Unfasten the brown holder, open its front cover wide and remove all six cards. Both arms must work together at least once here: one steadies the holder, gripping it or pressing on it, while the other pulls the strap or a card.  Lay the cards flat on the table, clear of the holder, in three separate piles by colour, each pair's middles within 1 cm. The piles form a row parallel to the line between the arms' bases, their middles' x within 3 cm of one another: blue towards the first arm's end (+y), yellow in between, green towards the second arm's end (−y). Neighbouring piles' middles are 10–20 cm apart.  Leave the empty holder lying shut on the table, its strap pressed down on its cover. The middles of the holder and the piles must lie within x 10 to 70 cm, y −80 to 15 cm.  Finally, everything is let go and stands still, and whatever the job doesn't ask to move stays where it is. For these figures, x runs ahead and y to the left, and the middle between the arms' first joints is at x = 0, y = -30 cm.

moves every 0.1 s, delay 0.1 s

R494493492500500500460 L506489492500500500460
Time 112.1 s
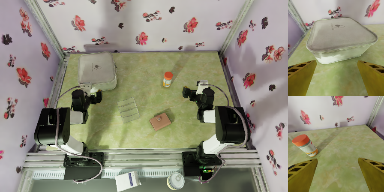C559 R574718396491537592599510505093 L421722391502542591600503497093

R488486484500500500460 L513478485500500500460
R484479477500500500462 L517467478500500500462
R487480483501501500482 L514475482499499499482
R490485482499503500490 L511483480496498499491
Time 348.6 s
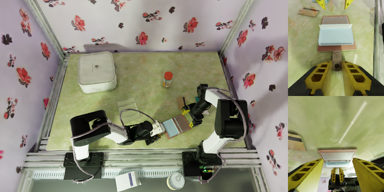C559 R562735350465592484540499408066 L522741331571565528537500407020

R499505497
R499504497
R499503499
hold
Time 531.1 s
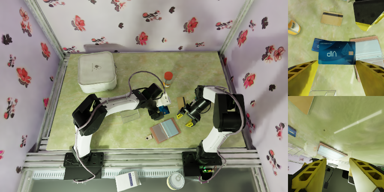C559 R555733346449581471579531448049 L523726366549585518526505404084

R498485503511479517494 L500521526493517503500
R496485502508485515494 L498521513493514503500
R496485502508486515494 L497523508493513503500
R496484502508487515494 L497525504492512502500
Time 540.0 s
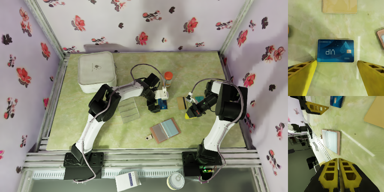C559 R559728349431565467559576528000 L522740379549587501508497400092

L503475503503500498500
L504477504503500498500
L504478504503500497500
L504478506503499497500
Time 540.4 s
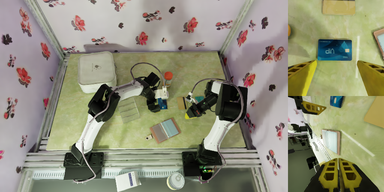C559 R559728349431565467559576528000 L522738378548588501508496400092

L504480505503500497500
L504486504502500498500
L501494501
L499502499
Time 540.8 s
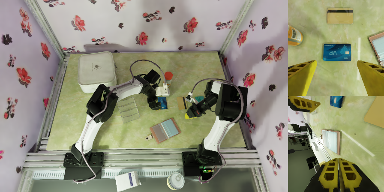C559 R559728349431565467559576528000 L524732380551586504508500400092

L498504498
L499504499
L499504499
L499503499
L499503499
L500503499
L500503499
L500503499
L499503499
L499503500
L499503500
L500503499
L500503499
L500503499
L499503500
L498497486500500500495
L496491472500499500495
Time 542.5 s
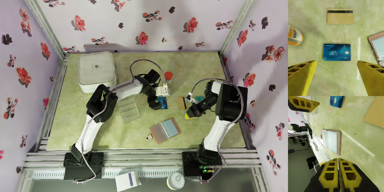C559 R559728349432565467559576528000 L523733380550586503508499400091

L495487470501499500495
L500478468505497496495
L501476469508494494495
L497482471508492494495
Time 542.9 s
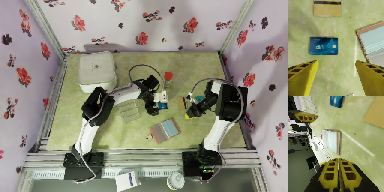C559 R559728349432565467559576528000 L518732366547588501508497400082

L498486472509490492495
L498487474510488490495
L498488475510487490495
L500486476510486487495
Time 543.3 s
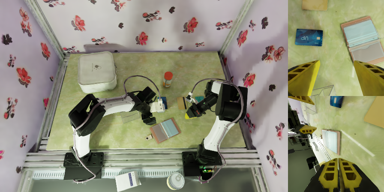C559 R559728349432565467559576528000 L513733351548587508514501401075

L501484477510486485495
L500485478509486485495
L501484478507485483495
L502483477507485481495
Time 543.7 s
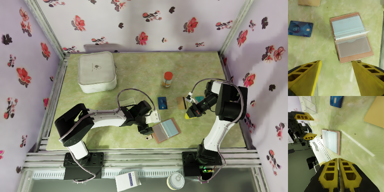C559 R559728349432565467559576528000 L510733339553583516523504403068

L501484477506485481495
L502484480505485480495
L504483486504486481495
L505484490503487482495
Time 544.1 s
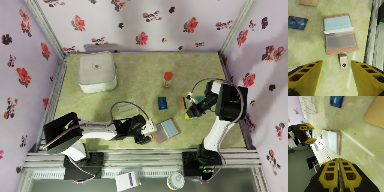C559 R559728349432565467559576528000 L506733328559578522530504405061

L506483493503488483495
L507484496503490484495
L508487501503491487495
L509490505503493489495
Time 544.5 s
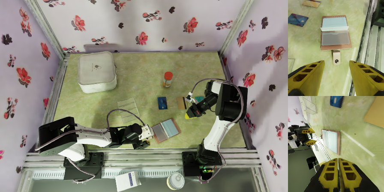C559 R559728349432565467559576528000 L505734323564572527538501407053

L509492506503494490495
L507494506503495492495
L506499505503496493495
L506502505502497494495
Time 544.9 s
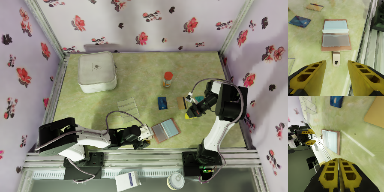C559 R559728349432565467559576528000 L505733323567569529540500408046

L506503504502497495500
L506499504502497495500
L507495504502497495500
L506495504502497495500
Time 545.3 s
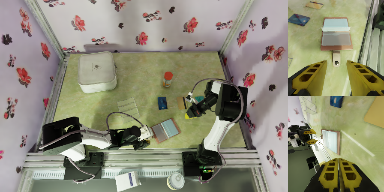C559 R559728349432565467559576528000 L506735324567569529540500408043

L505495504502497495500
L505496504502497495500
L505496503502497496500
L504497503502498497500
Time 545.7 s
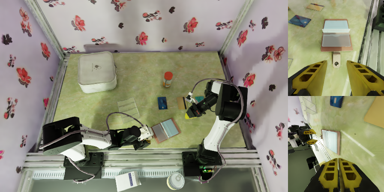C559 R559728349432565467559576528000 L506735324567567530541500409043

L503496503501499497500
L502497502
hold
hold
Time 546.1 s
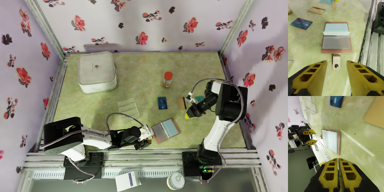C559 R559728349432565467559576528000 L507734324569565532542500409043

hold
L499502501
hold
hold
hold
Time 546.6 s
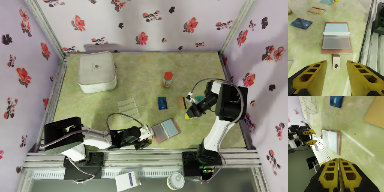C559 R559728349432565467559576528000 L507734324569565532542500409043

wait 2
L501501500499500504495
L502502500497500508495
L503503501495500511495
L505501502494500513500
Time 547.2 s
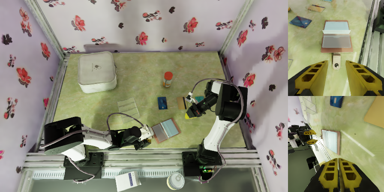C559 R559728349432565467559576528000 L507735324566568531542500409038

L503503502493500514500
L499506501493500515500
L496510501494500513500
L495512499495500509500
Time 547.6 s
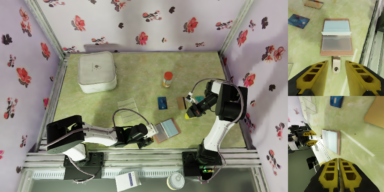C559 R559728349432565467559576528000 L510735325559575529542502409036

L496512499496500506500
L498510500496500504500
L500506500497500502500
L501504500
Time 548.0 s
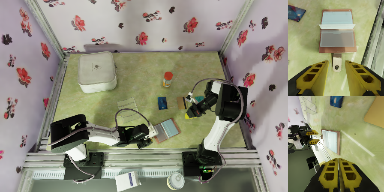C559 R559728349432565467559576528000 L508739325555579528542502409036

L502502501
L503502501
L503502501
L503502501
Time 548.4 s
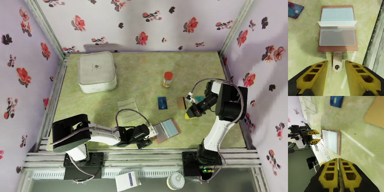C559 R559728349432565467559576528000 L508740325554580527542502409036

L503502501
L502501501
hold
hold
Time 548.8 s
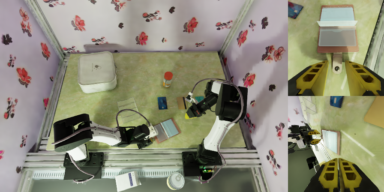C559 R559728349432565467559576528000 L508740325554579527542502409036

hold
hold
hold
hold
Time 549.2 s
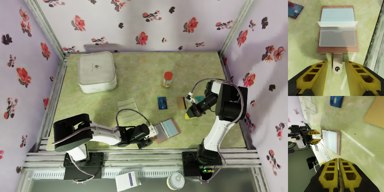C559 R559728349432565467559576528000 L508740325555579527542501409036

hold
hold
hold
hold
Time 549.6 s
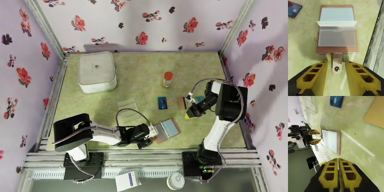C559 R559728349432565467559576528000 L508741325555579526542500409036

L501500500
L502501500
L503501500
L504500501
L504500501
L504500500
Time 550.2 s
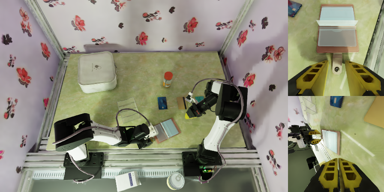C559 R559728349432565467559576528000 L509741325555579526543500409036

L503500500
L503500500
L502500500
hold
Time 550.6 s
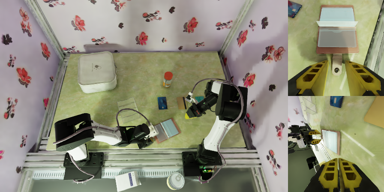C559 R559728349432565467559576528000 L509741325555579526543500410036

hold
hold
L500500499500501501494
L500500499500501501494
L500500500500500501489
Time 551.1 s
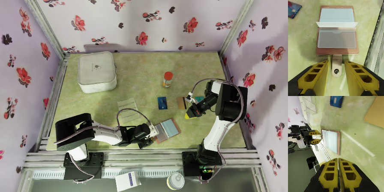C559 R559728349432565467559576528000 L510741325555579526543500410032

L499500500500500501489
L499500500500500501489
L499500500500500500489
L499500499500500500489
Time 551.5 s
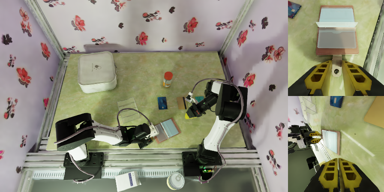C559 R559728349432565467559576528000 L510741325555579526543500410020

L499500499500500500494
R498504500 L499497500501500499494
R497507500 L499495500501500499494
R496511499 L499492500502500496504
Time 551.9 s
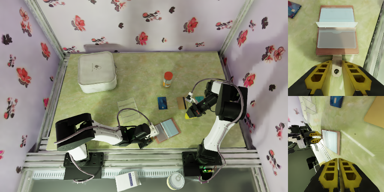C559 R559728349432565467559576528000 L510741325555579526543500410020

R496513499 L499489500503500493500
R495515500 L499487500505500490500
R494516501 L500484501507500486500
R494514501 L503484502506500487500
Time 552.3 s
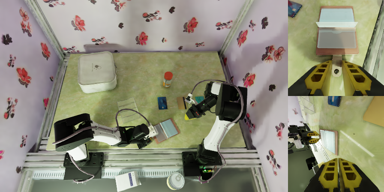C559 R559731349432566468559575529000 L508741325557578526543499410020

R494514500 L505484503507500486500
R493514499497501501500 L506483503507500486500
R493514498497501502500 L507483503508500485500
R493515499497501502500 L507483503508500486500
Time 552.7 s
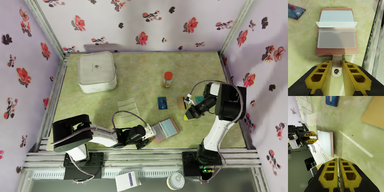C559 R558733349433567468560575529000 L508740325563573528543498410020

R493515499498501502500 L507483503508500486500
R492514500 L507483504508500487500
R493511500498501502500 L507484504507500488500
R493509500498501502500 L508484504506500490500
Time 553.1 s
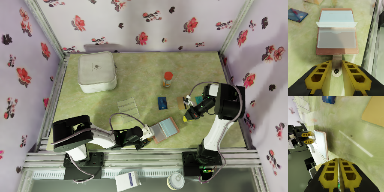C559 R558735348433567468560574529000 L508739325567568530543498410020

R494507500497501502500 L507486503506500491500
R494506499497501503500 L506488503505500493500
R494506499497501503500 L505489503505500493500
R494506499497501503500 L505490502504500494500
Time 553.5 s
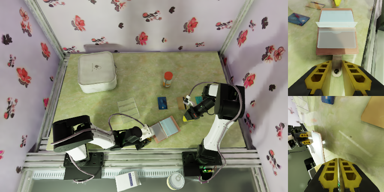C559 R558736348433567468560575529000 L508738325569566531542499409020

R495505500 L505490502504500495500
R497502500 L505492502502500496500
L504494502501500497500
L502496501
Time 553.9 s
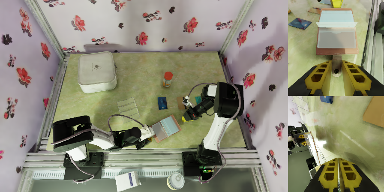C559 R556737348431565467559576527000 L509737325571562533542500409020

hold
hold
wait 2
R495501494
R490500488
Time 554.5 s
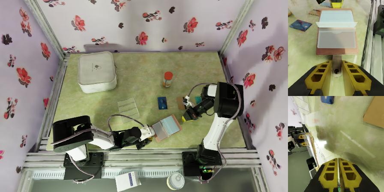C559 R556737348431564467559577526000 L510736326572561533542500409020

R484500484
R481497486503500499500
R481494491506500499500
R481494494507501499500
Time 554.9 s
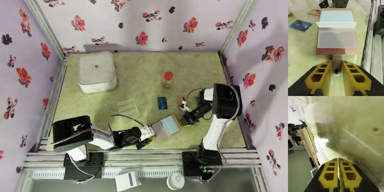C559 R551738340431562463558578523000 L510736326572561533542500409020

R483495498506502499500 L500501500499500502500
R484495501505502500500 L499501500498500504500
R486494504505502500500 L500502500497500506500
R488494505505502500500 L501502499497500507500
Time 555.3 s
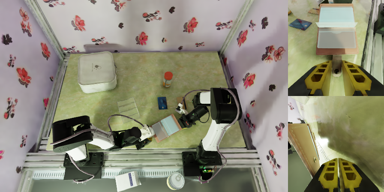C559 R546738337432563463559577525000 L509737325570563533542500409020

R489493504505502500500 L505501500496500507500
R490493504505502501500 L505501500496500507500
R491493504505502501500 L505501500496500508500
R491493504505502501500 L504502500495500508500
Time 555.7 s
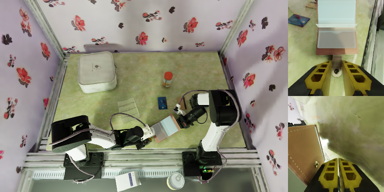C559 R543738335432564463559577524000 L509738325566568531542501409020

R491493505505501501500 L503503499495500509500
R491492505505501501500 L502505499494500509500
R491492505505501501500 L501507499494500509500
R491490504506501501500 L500508499494500509500
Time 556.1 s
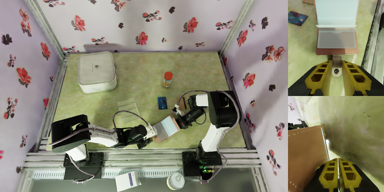C559 R540737334432564463559577524000 L510738325561574530542502409020

R491489504506501501500 L500509499495500508500
R492488505506501501500 L500510500495499507500
R492488505505501501500 L499511500495499506500
R494490505505501501500 L499511500495499505500
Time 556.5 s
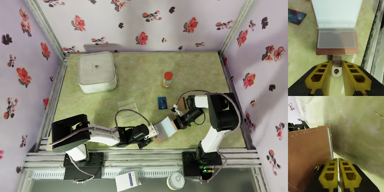C559 R538736334432564464560576524000 L510738325558576529542502409020

R496492505505501501500 L500509500496499504500
R498494506505501501500 L501507500496499503500
R498494506505501501500 L501506500496499503500
R498494507505500502500 L502506501496499503500
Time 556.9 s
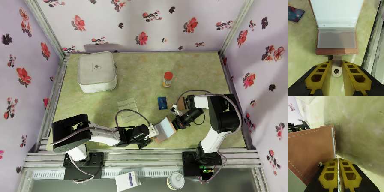C559 R538735333432564464560576524000 L509739325556578528542502409020

R498494506505500502500 L501505500497499502500
R498495506505500501500 L500504500
R499496505504500501500 L499503499
R499498504
